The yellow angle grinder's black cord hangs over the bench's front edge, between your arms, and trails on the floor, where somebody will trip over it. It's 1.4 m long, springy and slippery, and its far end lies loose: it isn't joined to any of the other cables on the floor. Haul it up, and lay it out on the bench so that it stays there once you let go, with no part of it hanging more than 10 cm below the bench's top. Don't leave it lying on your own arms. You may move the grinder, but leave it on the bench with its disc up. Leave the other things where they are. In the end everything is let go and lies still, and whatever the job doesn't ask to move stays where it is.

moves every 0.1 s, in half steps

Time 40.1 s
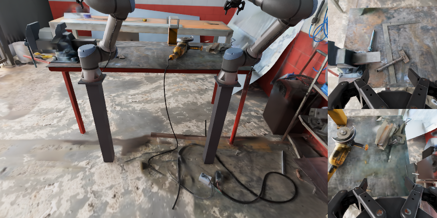C535 R635552660501589546600499500087 L355548656499588547600501501087

L513506493
L525510486500502500500
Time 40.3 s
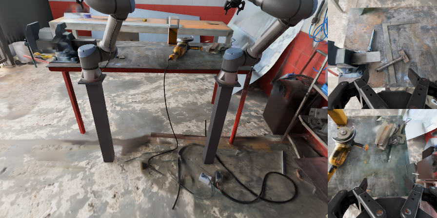C535 R635552660501589546600499500087 L356548655499588547600501501087

L552520472500506500500
L567528461502510500500
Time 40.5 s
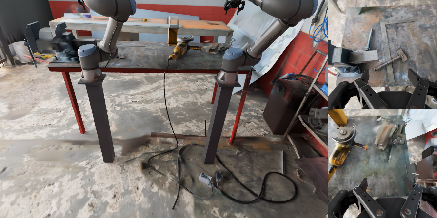C535 R635552660501589546600499500087 L361550652500588547600501499087

L595540447502512500500
L607544440502514498500
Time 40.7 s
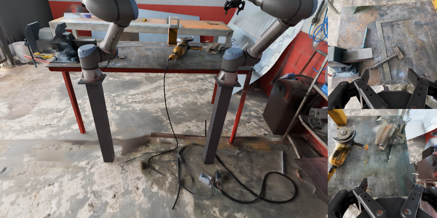C535 R635552660501589546600499500087 L369554647502588548600501495087

L620548433502514498500
L620548433502516498500
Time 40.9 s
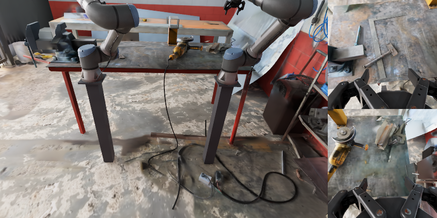C535 R635552660501589546600499500087 L380558641505587548600500491087

L622550432502514500500
L620548433502514500500
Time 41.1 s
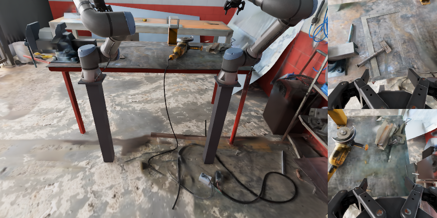C535 R635552660501589546600499500087 L391563635507587548599500486087

L616546435502514500500
L609544439502514498500
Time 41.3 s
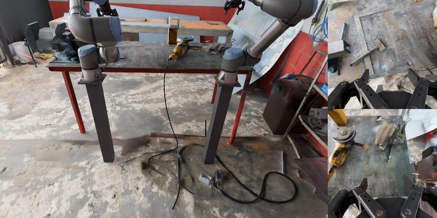C535 R635552660501589546600499500087 L402567629509587549598500481087

L603542442502514498500
L599540444502512498500
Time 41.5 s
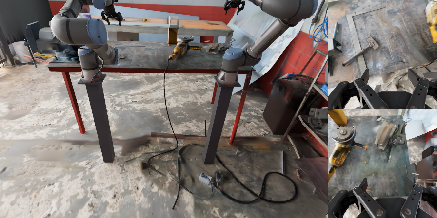C535 R635552660501589546600499500087 L411571624512586549597500477087

L597540446502512500500
L597542446502512500500
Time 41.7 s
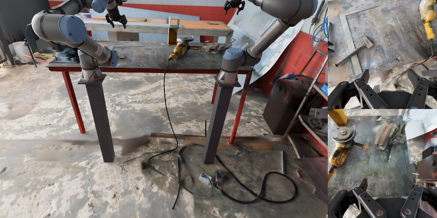C535 R635552660501589546600499500087 L420575619514586549596500474087

L603544442502512500500
L609546439502514500500
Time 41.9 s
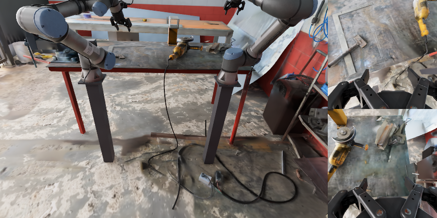C535 R635552660501589546600499500087 L430579613516586549595500470087

L616552435500514498500
L616558435502514498500
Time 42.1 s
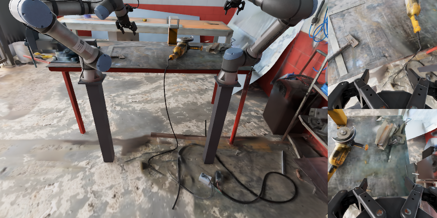C535 R635552660501589546600499500087 L440583607518586548594500465087

L615564437502512498500
L613570439502512498500
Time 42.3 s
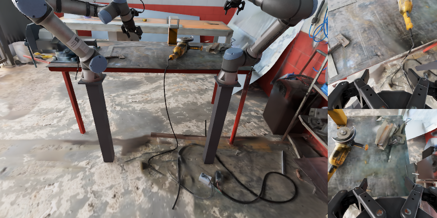C535 R635552660501589546600499500087 L451589602521585549592499462087

L609578443500510498500
L605584442502510496500
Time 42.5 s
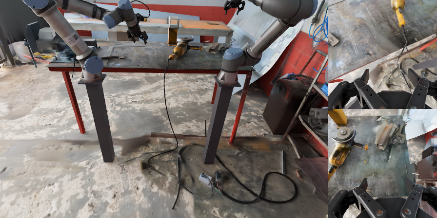C535 R635552660501589546600499500087 L461597596523585548591499459087

L600592448502510496500
L596598450502508496500
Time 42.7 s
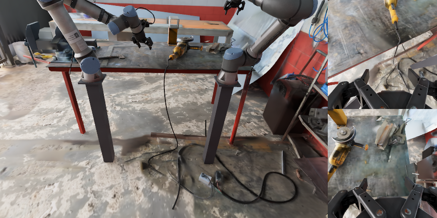C535 R635552660501589546600499500087 L470605591526584548590498456087

L590606455502506496500
L584610457502504496500
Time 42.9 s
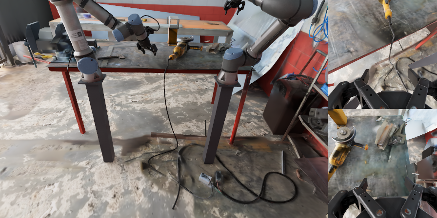C535 R635552660501589546600499500087 L479615587528583548589497454087

L577616464502504494500
L571622468502502494500
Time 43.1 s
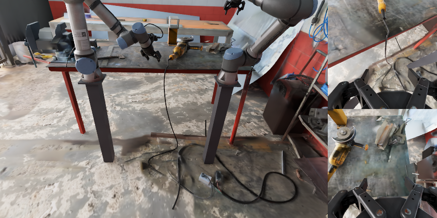C535 R635552660501589546600499500087 L486626584530582548588496453087

L564628473503502492500
L558632477503500492500
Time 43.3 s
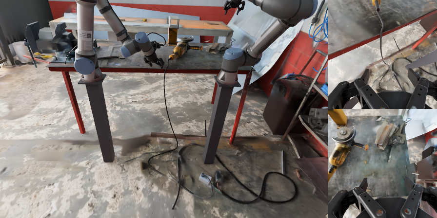C535 R635552660501589546600499500087 L491638582532581549588494453087

L549636484503498492500
L543636487503496492500
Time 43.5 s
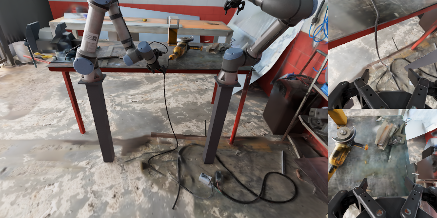C535 R635552660501589546600499500087 L496650580533580550588492453087

L535640491503496492500
L531642492501494490500
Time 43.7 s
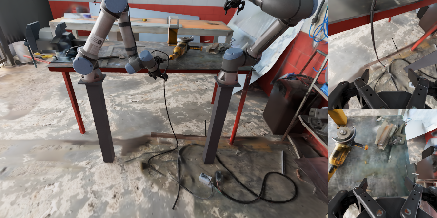C535 R635552660501589546600499500087 L499663579535579551589490455087

L524644498501494490500
L520644502501492490500
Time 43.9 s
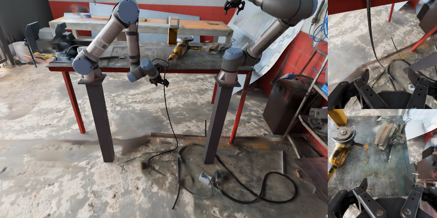C535 R635552660501589546600499500087 L501676579536577552589487457087

L516646503503492492500
L514646505503492492500
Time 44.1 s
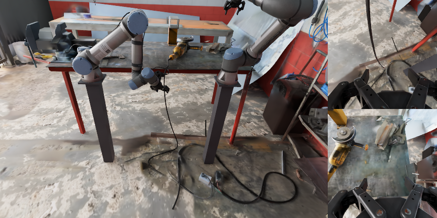C535 R635552660501589546600499500087 L503689580537576554590485459087

L514646505503492490500
L514646505501492490500
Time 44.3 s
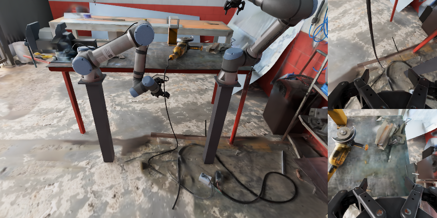C535 R635552660501589546600499500087 L504703580538574555590483461087

L512646503501492490500
L512644505501492492500
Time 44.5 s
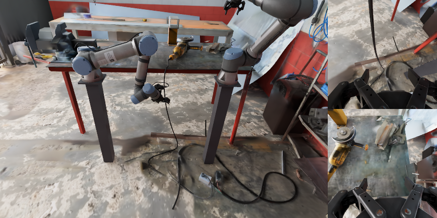C535 R635552660501589546600499500087 L505716581539573556591480463087

L512644505503492490500
L514644505503492490500
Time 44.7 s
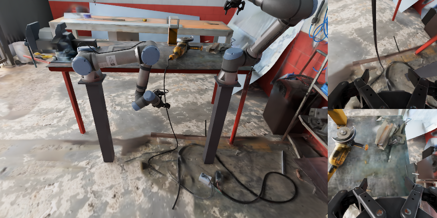C535 R635552660501589546600499500087 L506729581539571558591478466087

L512644503503492490500
L512640503501492492500
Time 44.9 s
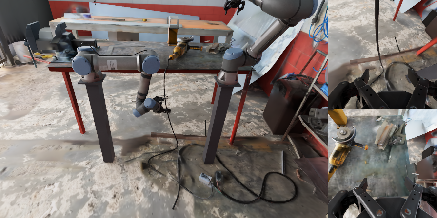C535 R635552660501589546600499500087 L508742582540570559591475468087

L510624503501494492500
L508610503500494494500
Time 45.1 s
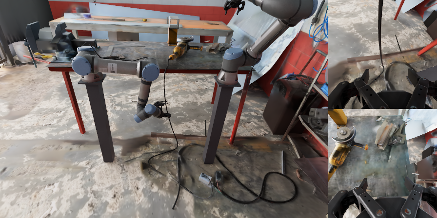C535 R635552660501589546600499500087 L509754582541569560591473470087

L506588502500496494500
L506574502500496496500
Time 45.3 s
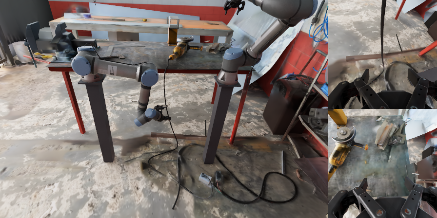C535 R635552660501589546600499500087 L510762582541568561591471471087

L502552502
L502538502502498498500
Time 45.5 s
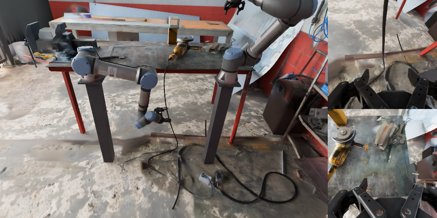C535 R635552660501589546600499500087 L510766582541567561591471471087

L500518500
L500508500
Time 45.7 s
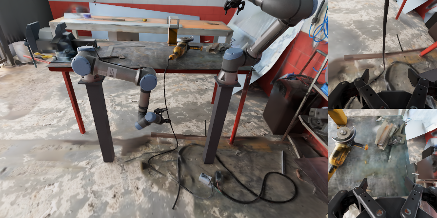C535 R635552660501589546600499500087 L510768583541567562591470471087

hold
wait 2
L504510504
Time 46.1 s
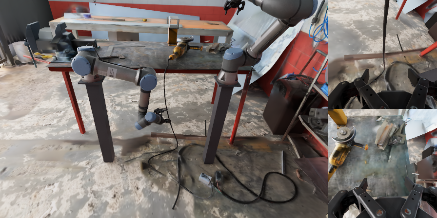C535 R635552660501589546600499500087 L510768583541567562591470471087

L507518511
L518542524
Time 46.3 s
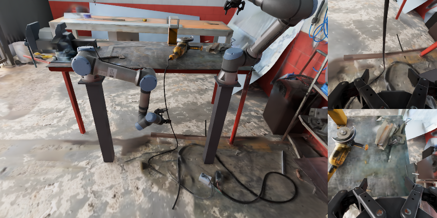C535 R635552660501589546600499500087 L511770584541567562591470471087

L525556534498498500500
L536582549
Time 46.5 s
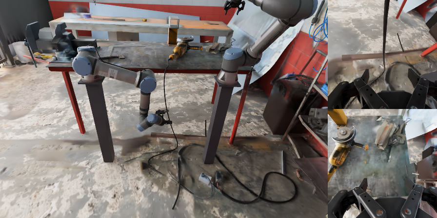C535 R635552660501589546600499500087 L514775587541567562591470472087

L540596557
L545606566500498498500
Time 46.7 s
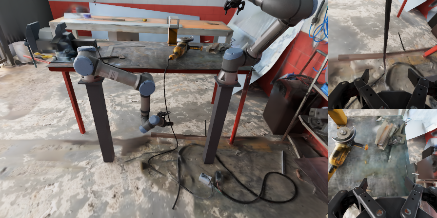C535 R635552660501589546600499500087 L518785593541567562591470473087

L545604566
L541588563
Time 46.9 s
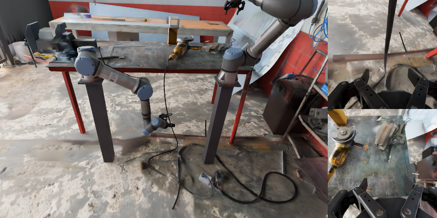C535 R635552660501589546600499500087 L522794599541567562591469473087

L536576557
L528556546
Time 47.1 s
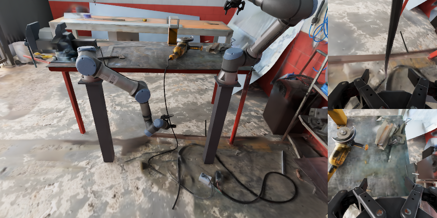C535 R635552660501589546600499500087 L526800604541567562591469473087

L523546538
L516530527
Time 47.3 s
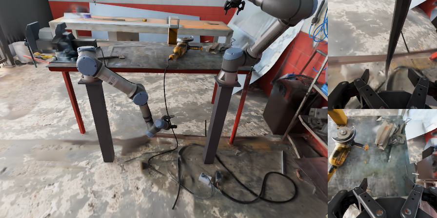C535 R635552660501589546600499500087 L528804607541567562591469473087

L512524521
L507516513
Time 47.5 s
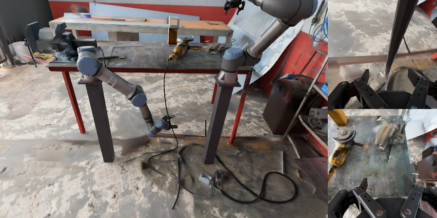C535 R635552660501589546600499500087 L529806609541567562591469473087

L505512510
L502506504
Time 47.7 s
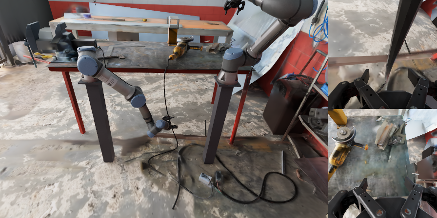C535 R635552660501589546600499500087 L529807609541567562591469473087

L500502502
hold
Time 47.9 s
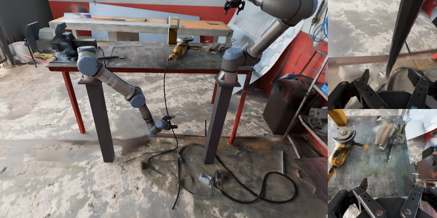C535 R635552660501589546600499500087 L529807609541567562591469473087

hold
hold
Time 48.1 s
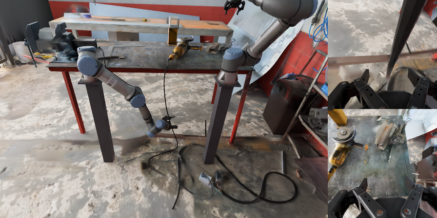C535 R635552660501589546600499500087 L529807609541567562591469473087

hold
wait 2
L502498502498500500460
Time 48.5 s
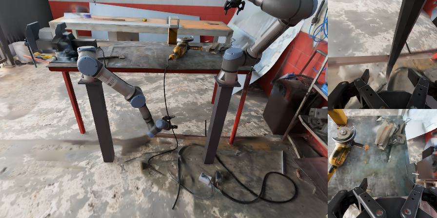C535 R635552660501589546600499500087 L529807609541567562591469473087

L500500502498500500460
L500500502500500500460
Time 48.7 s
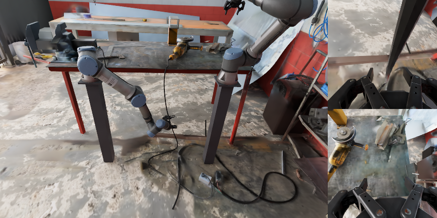C535 R635552660501589546600499500087 L530806610541567562591469473062

L498502500500500500460
L496504498500500502460
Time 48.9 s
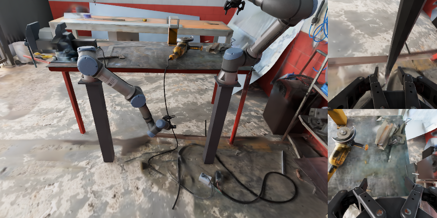C535 R635552660501589546600499500087 L529807610541567562591469473040

L496504498500500502460
L504496500500500500465
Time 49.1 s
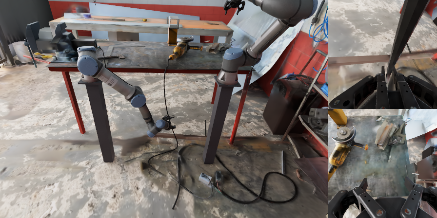C535 R635552660501589546600499500087 L529807610541567562591469473014

L502498500500500498481
L498502498500500500490
